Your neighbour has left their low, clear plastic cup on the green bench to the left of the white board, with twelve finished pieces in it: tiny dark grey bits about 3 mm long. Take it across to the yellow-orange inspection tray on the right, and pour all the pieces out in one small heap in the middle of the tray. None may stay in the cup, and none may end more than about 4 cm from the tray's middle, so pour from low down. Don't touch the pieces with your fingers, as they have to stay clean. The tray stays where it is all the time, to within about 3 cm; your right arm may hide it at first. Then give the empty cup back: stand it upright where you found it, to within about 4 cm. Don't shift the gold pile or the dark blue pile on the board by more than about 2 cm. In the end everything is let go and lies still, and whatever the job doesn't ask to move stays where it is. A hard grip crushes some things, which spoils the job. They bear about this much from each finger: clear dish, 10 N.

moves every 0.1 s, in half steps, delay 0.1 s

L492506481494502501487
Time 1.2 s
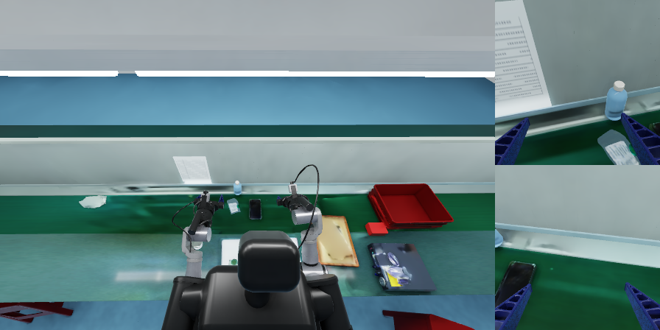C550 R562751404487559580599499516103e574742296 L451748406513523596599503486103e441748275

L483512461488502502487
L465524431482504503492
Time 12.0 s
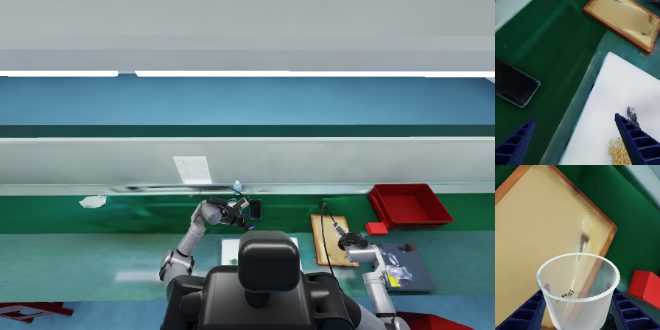C550 R642777353516578560576451543065e619714248 L507756367571568520548475416090e426731305

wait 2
R506512501495496493500
R510526500490492488500
R510542500482486481500
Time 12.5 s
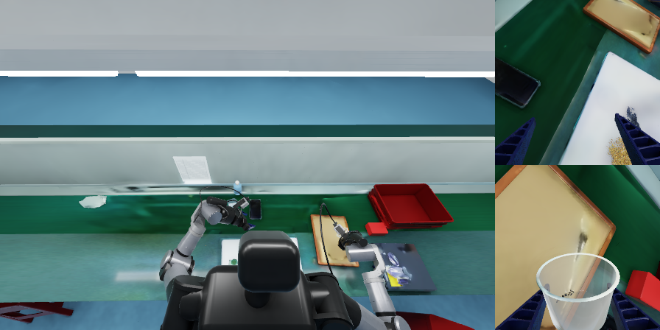C550 R643778353517579559574450546065e620714249 L507756367571568520548475416090e426731305

R512548500480484477500
R510548500478482478500
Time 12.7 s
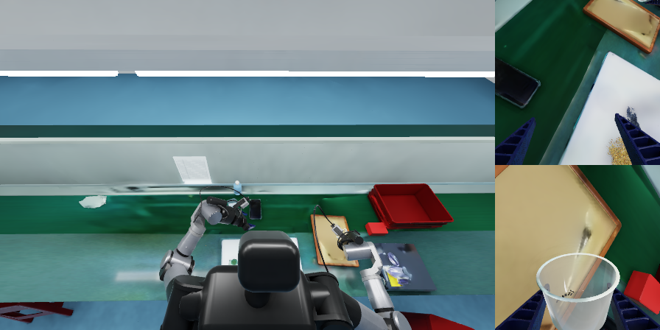C550 R644782353521581555567448553065e620715252 L507756367571568520548475416090e426731305

R510546498478482478500
R506538499482484479500
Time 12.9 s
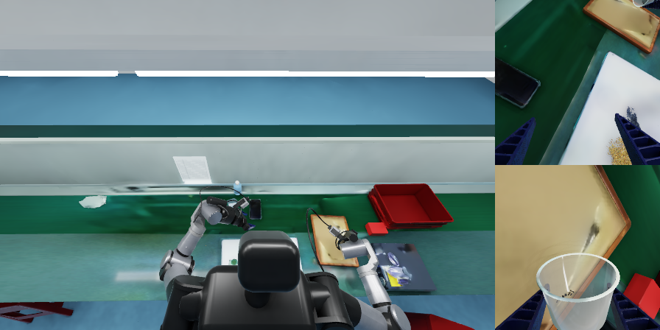C550 R645787353524583550559447561065e621715255 L507756367571568520548475416090e426731305

R504534497484486481500
R498518502482484479500
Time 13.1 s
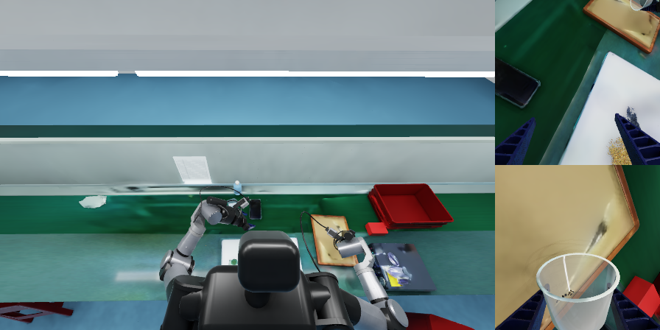C550 R646790353528584546551446567065e621716258 L507756367571568520548475416090e426731305

R495504507481482475500
R492494512485480472500
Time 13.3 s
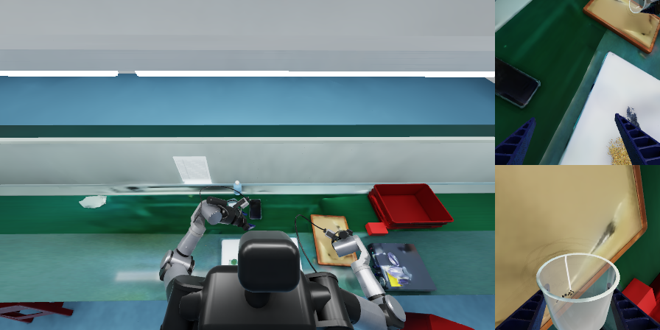C550 R646792353533585542543447573065e621716261 L507756367571568520548475416090e426731305

R487494508485480472500
R487494508484480470500
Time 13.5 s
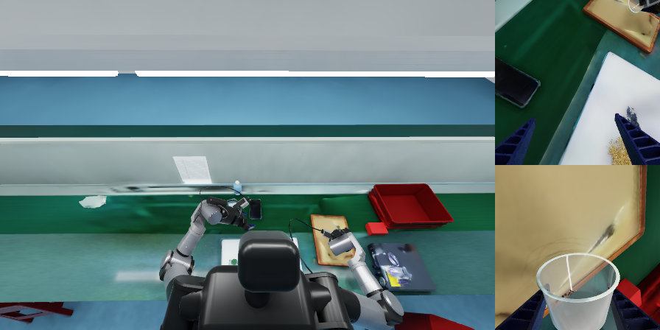C550 R646791354539583540532448579065e621717264 L507756367571568520548475416090e426731305

R488494510486480470500
R485498509487480472500
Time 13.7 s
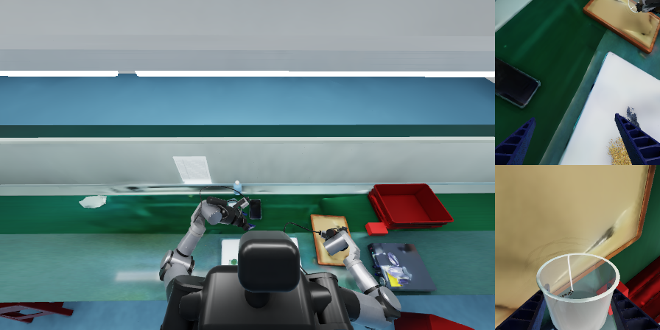C550 R646790355545581538521449583065e621717267 L507756367571568520548475416090e426731305

R483498507487480472500
R483498507488478470500
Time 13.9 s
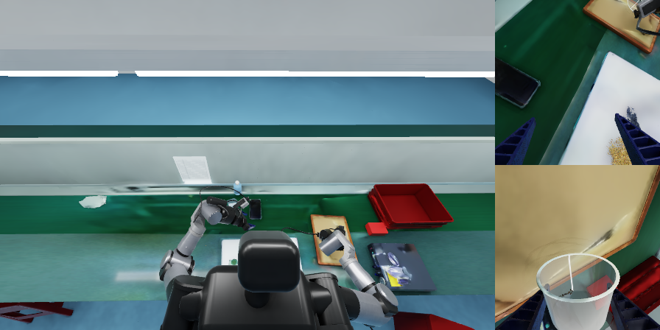C550 R645790356551577538510451587065e620718269 L507756367571568520548475416090e426731305

R481500506490478469500
R480502504491480471500
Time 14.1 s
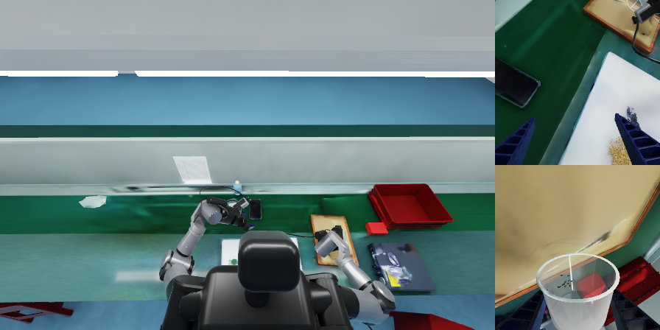C550 R644789357557572539498454589065e619720270 L507756367571568520548475416090e426731305

R480502504493480471500
R488502502495488483500
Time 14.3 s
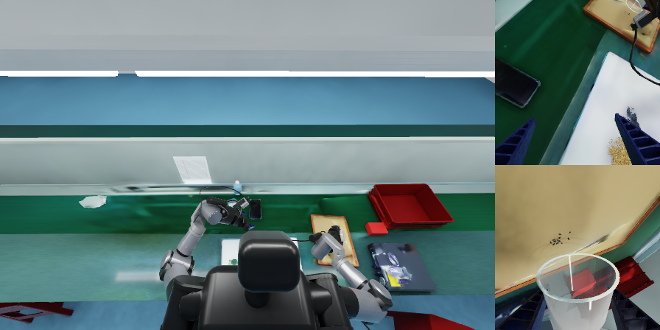C550 R642788357562567541486457589065e618721271 L507756367571568520548475416090e426731305

R493508495497498494500e502496510
Re506492509
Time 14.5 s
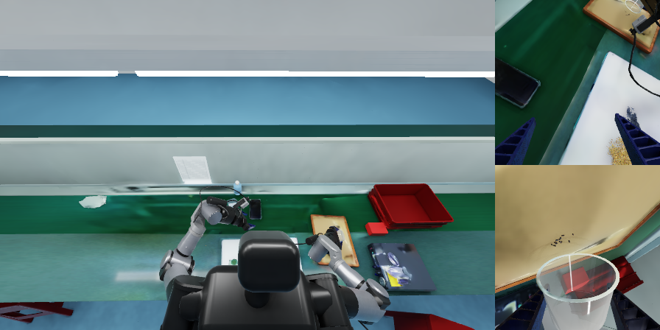C550 R641789357564564542482459589065e618722272 L507756367571568520548475416090e426731305

hold
hold
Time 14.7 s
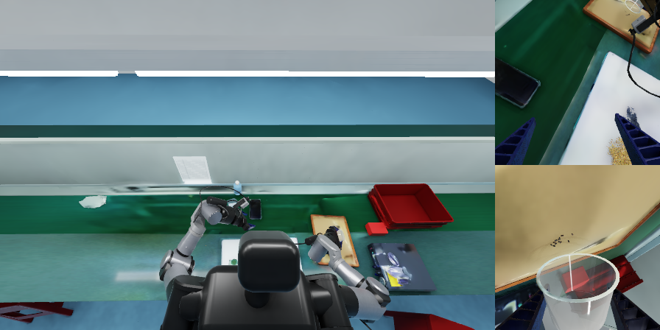C550 R641789357564564542481459589065e618721273 L507756367571568520548475416090e426731305

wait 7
R498490502504502509500
R494480503508506519500
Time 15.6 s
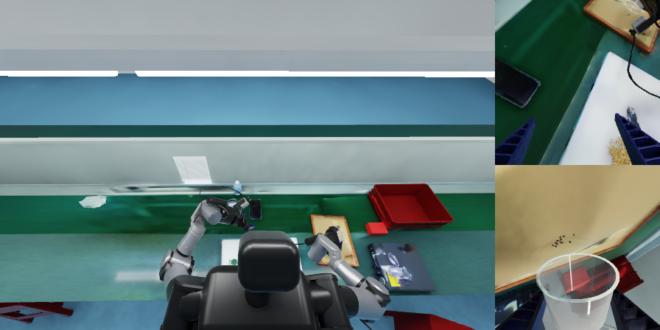C550 R641789357563565542483459590065e618721273 L507756367571568520548475416090e426731305

R486462513516508530500
R473458517520510541500
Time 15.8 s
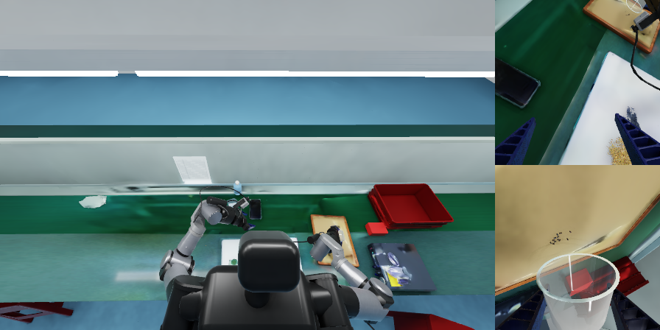C550 R640787357559569542489455589065e620718271 L507756367571568520548475416090e426731305

R458452524521512547500
R445450531522514551500
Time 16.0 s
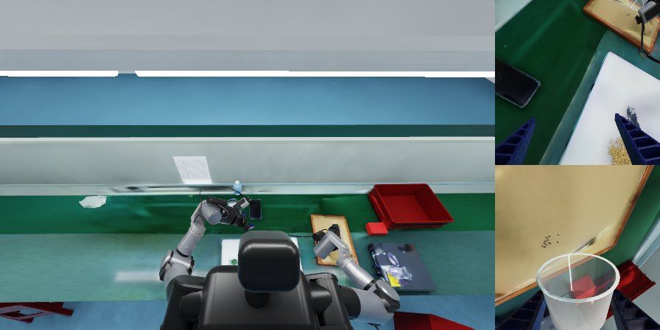C550 R637784359549575544501449586065e622715270 L507756367571568520548475416090e426731305

R428454538522514551500
R418458540522512551500
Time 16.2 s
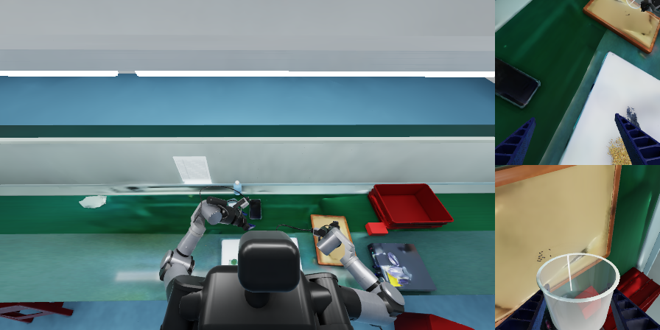C550 R630779361537580547516444582065e623713269 L507756367571568520548475416090e426731305

R397466539522510553500
R391468538522510553500
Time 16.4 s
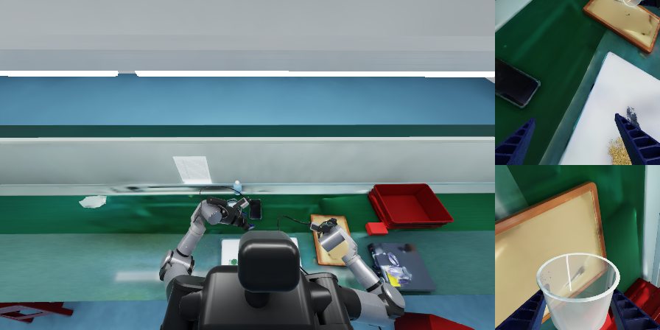C550 R621776365524582552530443577065e623714268 L507756367571568520548475416090e426731305

R378476533520508553500
R373476530520506551500
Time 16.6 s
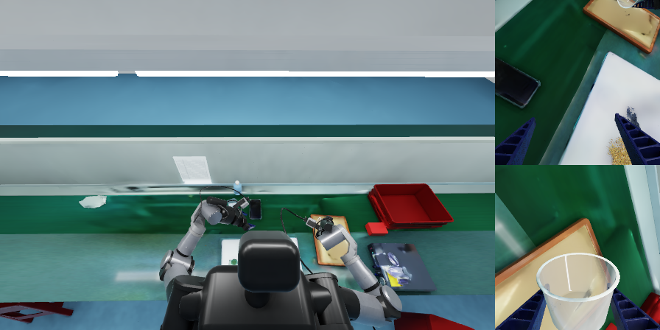C550 R609774368510582557544445571065e621717268 L507756367571568520548475416090e426731305

R368482522517504550500
R369484518515504548500
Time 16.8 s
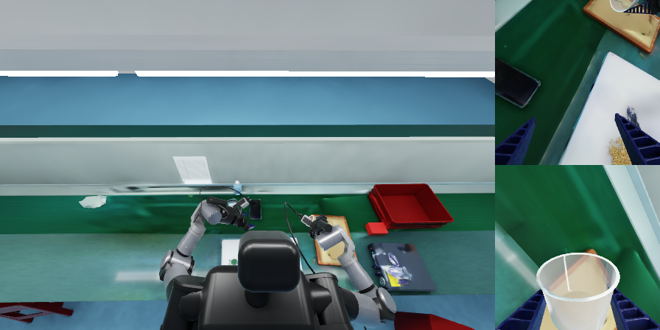C550 R596772371496579562555450567065e618722267 L507756367571568520548475416090e426731305

R367488508515502546500
R364490503514498544500
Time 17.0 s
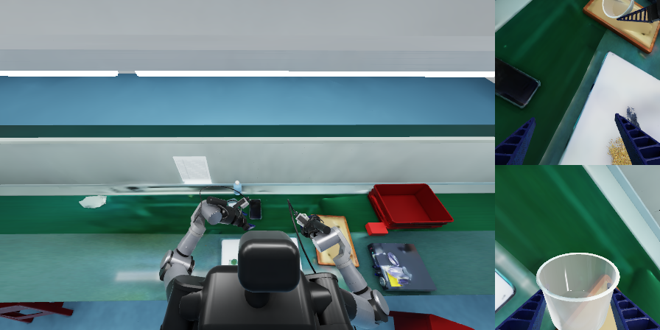C550 R579770373481572567566459563065e612728266 L507756367571568520548475416090e426731305

R365494495512498541500
R366494492512498541500
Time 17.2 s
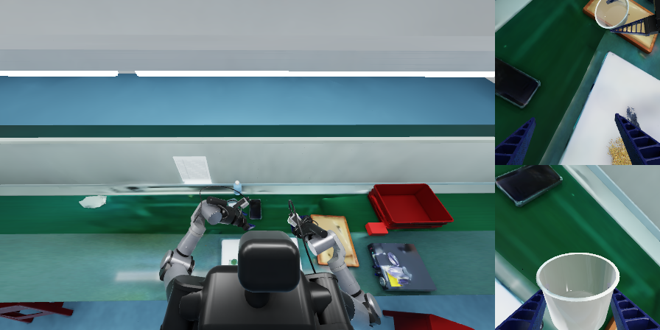C550 R566770372471565570572467561065e607733264 L507756367571568520548475416090e426731305

R366494488512494541500
R369498486512494541500
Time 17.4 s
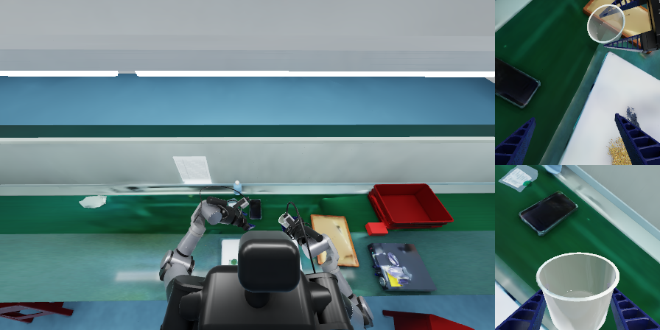C550 R552769371460557572575475561065e601737261 L507756367571568520548475416090e426731305

R369498486512492541500
R371502483509492539500
